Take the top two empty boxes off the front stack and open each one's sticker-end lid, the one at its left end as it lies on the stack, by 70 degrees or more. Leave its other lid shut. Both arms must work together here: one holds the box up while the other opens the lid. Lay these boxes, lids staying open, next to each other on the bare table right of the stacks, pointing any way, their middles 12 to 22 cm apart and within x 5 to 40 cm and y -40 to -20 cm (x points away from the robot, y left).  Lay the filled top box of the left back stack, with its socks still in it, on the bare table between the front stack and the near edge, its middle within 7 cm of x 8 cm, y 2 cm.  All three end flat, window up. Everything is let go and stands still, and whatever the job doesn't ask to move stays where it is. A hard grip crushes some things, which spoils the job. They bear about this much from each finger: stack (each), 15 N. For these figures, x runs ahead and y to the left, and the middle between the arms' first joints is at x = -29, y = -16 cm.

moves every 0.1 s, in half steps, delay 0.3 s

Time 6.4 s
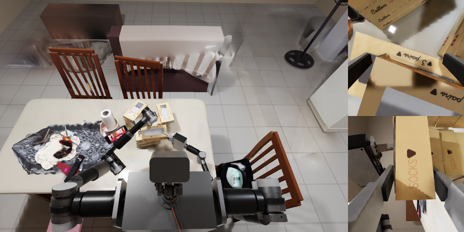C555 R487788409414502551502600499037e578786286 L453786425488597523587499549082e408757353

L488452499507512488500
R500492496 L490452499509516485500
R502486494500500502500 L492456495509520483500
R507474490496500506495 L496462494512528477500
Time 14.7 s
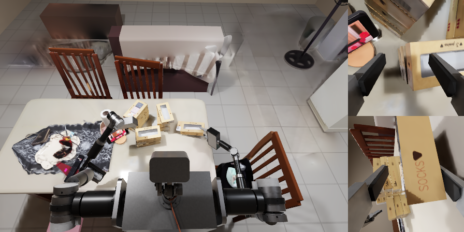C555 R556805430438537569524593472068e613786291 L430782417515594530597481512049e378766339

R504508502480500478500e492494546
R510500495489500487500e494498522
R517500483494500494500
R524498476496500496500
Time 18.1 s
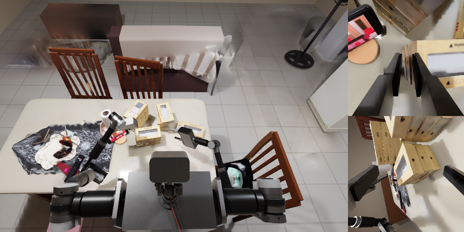C555 R498781407422541547536591479080e592787298 L430783417513595529597482515011e380767338

hold
hold
hold
hold
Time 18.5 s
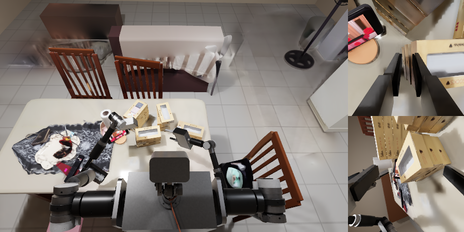C555 R495780407422541547535591479080e587787296 L430783417513595529597482515011e380767337

R498512498504500506500 L498508504510500503500
R496526498507500513500 L495518510520500504500
R496550494509500517500 L493534510528500506500
R496562494512500523500 L489544511533500509500
R495562492512498523500 L494548504522500506500
R494554494510500521500 L496544500510500503500
R488536499507500517493 L502536502
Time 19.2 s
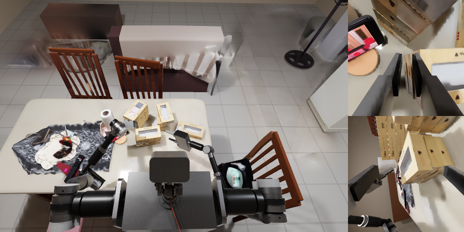C555 R494788407417525550522597488080e589788290 L428788420509587548598483512011e377772329

R482520505505500514493 L506536498
R477512512507500513493 L512524499e515510489
R475508516505500510495 L512512501e518508495
R481504513504500506500 L518504503
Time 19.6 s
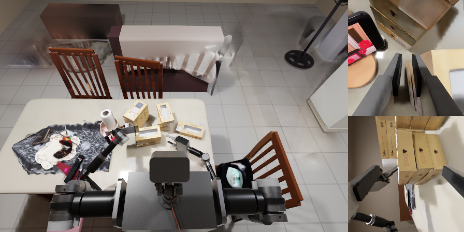C555 R492796406415511551510599495075e588788285 L429796421508585552598484511011e375775321

R487502507 L522502504
R494500504 L528500504
L532500506
L538500507
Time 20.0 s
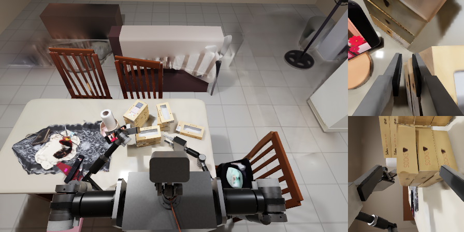C555 R488798408414506551505600498071e583787286 L432798421508585552598484511011e378777321

L541498509
R500500500500500502493 L539498509
R500500500500500502493 L536500507
R500500500500500500488 L528500504
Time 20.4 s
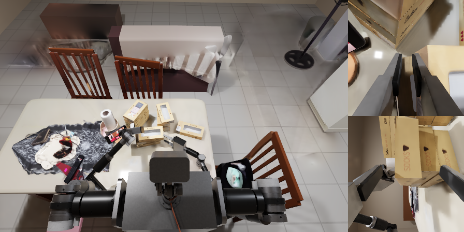C555 R488798409414505551505600498070e582787287 L438798422508585552598484511011e382777323

R500500500500500500490 L522498504
R500500500500500500486 L512498503
R500500500500500500489
hold
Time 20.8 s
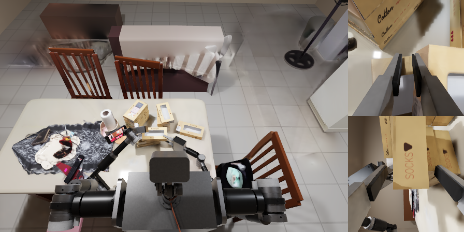C555 R488797409414505551504600498057e582787287 L445798424508585552598484511011e387776325

hold
hold
hold
R498498500502500502495 L494494498
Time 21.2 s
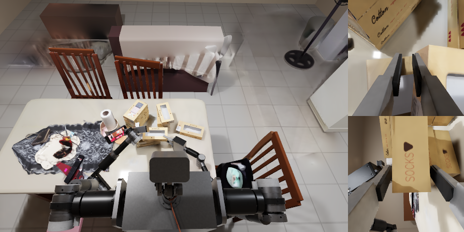C555 R488797409414505551505600498046e582787287 L446798424508585552598484511011e388776326

R494496502502500504495 L488486495
R492498501502500504494 L485476493
R492496501502500504494 L483468491
R494498500502500502494 L489464491498502500500
R498498500502500500495 L496462494496504498500
L500458494492508493513
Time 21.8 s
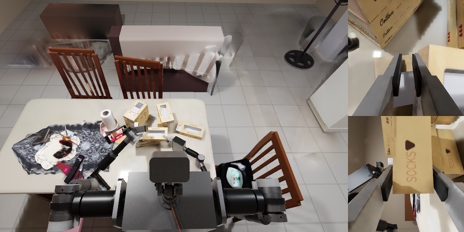C555 R486797409414503551502600499038e580787287 L444795422508585552598484512011e387776327

L500454494487512491513
R500494498500500502500 L500450496487516487517
R502488494e516504499 L500450496491518483513
R507474490496498504495e524504498 L502454494498518480516e496498500
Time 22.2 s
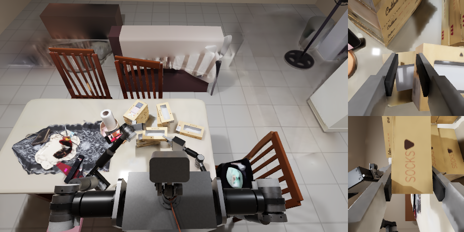C555 R486797409414502551502600500035e580787287 L442786420514588545598481507024e386773331

R509464489494496506507 L507458492504520474512e493508483
R522458496487494507500 L519462491509528463516
R534460503483494509500 L525466490512534455513
R561456511475490512500 L529472488512536453514
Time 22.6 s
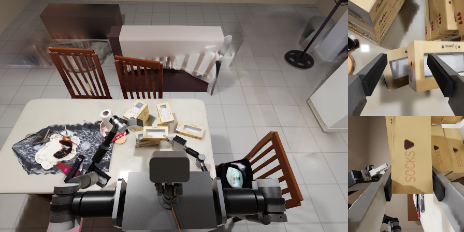C555 R488791408414500551498600496035e584787287 L444776418534586539594466493049e384772332

R581452512465486515500 L533474487512536453511
R597452519463486515500 L539480483511532457508
R601452520461484517500 L544484479509528461505
R591460521465486515500e547492546 L563488469507528462505
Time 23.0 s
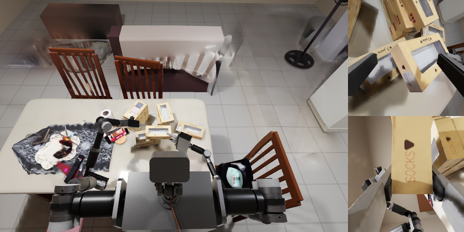C555 R496784407410501544491597479035e592788291 L451769416567567532574442467070e382775326

R579468520471488512500e533490539 L575488464509528463500e554518480
R549480512483494509500 L577490462508526469500e557516484
R525490508494498504500 L571490465506522472500
R508496503 L546494479503512482500
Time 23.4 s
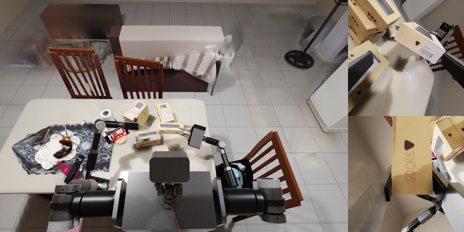C555 R515774411406501533484586451035e605787300 L463765410589542519545427448079e385778320

L523498490501506492500
L508500495
hold
hold
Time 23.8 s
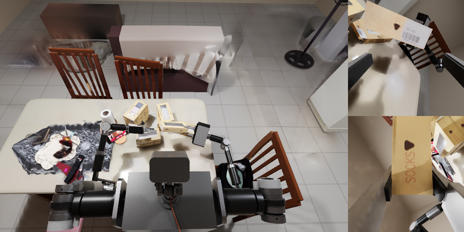C555 R520772413405500531482582446035e608786303 L475764404596525507525424441080e393780318

hold
L514502503
L528506504
L542510505
L550512506
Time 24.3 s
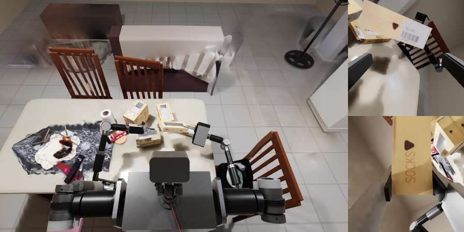C555 R520772413405500531482582446035e608786303 L476764404597525507524423441080e395780318

L544512505
L536512507
L519510510
L509508509
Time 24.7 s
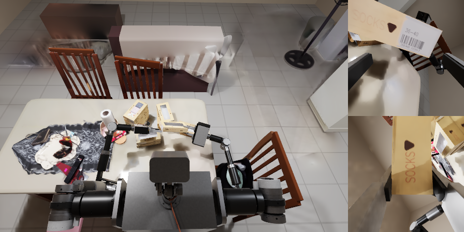C555 R520772413405500531482582446035e608786303 L485766405597525507524423441080e399780319

L501506508
L499504508
L496502506e483496507
L494500504e481496507
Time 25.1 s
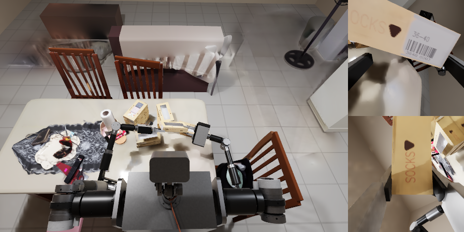C555 R520772413405500531482582446035e608786303 L488768407597525507524423440080e400780320

L490498505
L489496507
L487492507
L485488509
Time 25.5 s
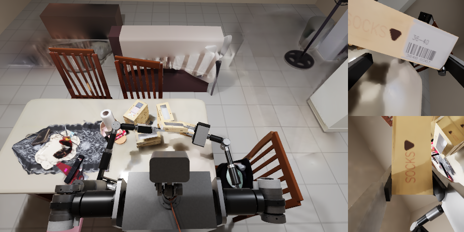C555 R520772413405500531482582446035e608786303 L487768408597525506523423440080e399779321

L485484513
L485482513
L487478513
L489476515
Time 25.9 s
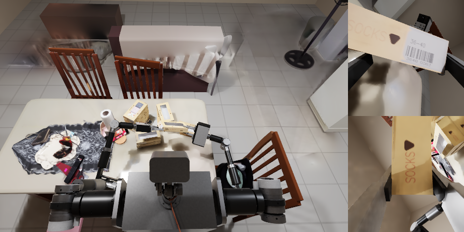C555 R520772413405500532482582446035e608786303 L485766409597524506523423440080e397778323

L493476515
L497476516
L501476516
L505476514
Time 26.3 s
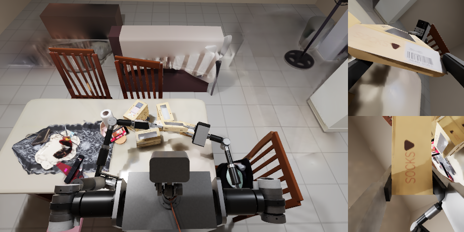C555 R520772413405500531482582446035e608786303 L482761413597525507524424440080e396776327

L497476508
L490474499
L480478494
L471480492
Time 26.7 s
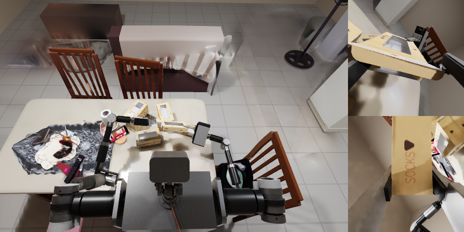C555 R520772413405500531482582446035e608786303 L482757416597525507524424440080e396774330

L480490494
L494498500
hold
hold
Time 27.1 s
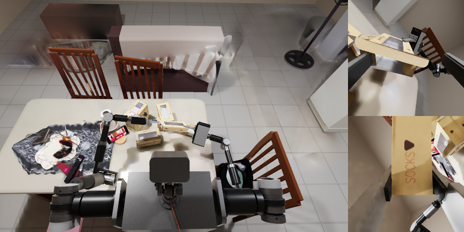C555 R520772413405500531482582446035e608786303 L478752414597525507524424440080e394774330

R509504491505504492500 L496494498
R517508483511506487500 L492490497
R531520468520512475500 L488490499
R541528457529516466500 L484490499
R548534448531518462500 L481494509500500504500
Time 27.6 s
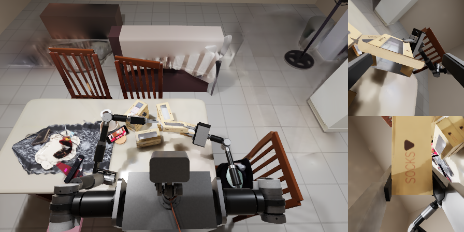C555 R522772411406503533485585449035e611786298 L477752414597525507524424440080e393774331

R552538446531518460500 L480498521501498508500
R546542449527516466500 L477500540503496514500
R539544457520512475500e513490413 L476502552502494520500
R535558463513508483500e500490422 L473502566502494528495
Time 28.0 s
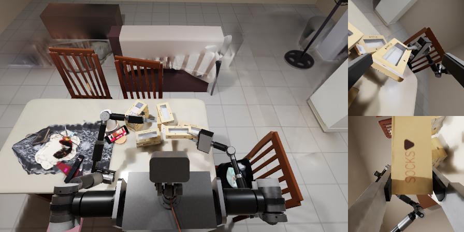C555 R531779401414519548505596471035e618785283 L474750415596527507526425439080e391771334

R531570466509506487500 L472502576504494532495
R522572472507504490500 L472500582504492532494
R518570477504504494500 L472500582503492534494
R509550487 L472500580503492534494
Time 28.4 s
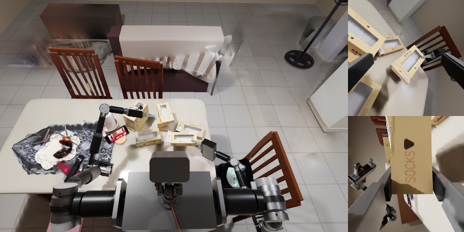C555 R538791394421525556519597483035e622783267 L468751429589545512542432440077e387762344

R502532496 L472500576503492534494e510432559
R500518500 L473502564504492532494e512440547
R500510500 L476500556504494528494
R498506502496500496516 L472510554504494530494
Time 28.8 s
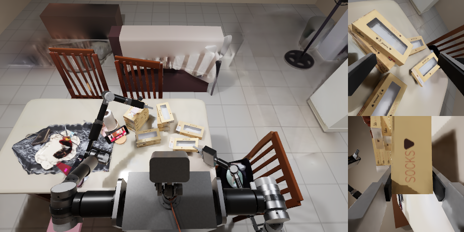C555 R541802391423526558521597484035e621782260 L461753446573566519562447442068e385748357

R494500504495500492516 L468516556503492534494
R491502507489500483524 L468522554503492534494
R489508509484500477519 L468526554503492534494
R491510509480500470515e492512552 L470528550503492534494
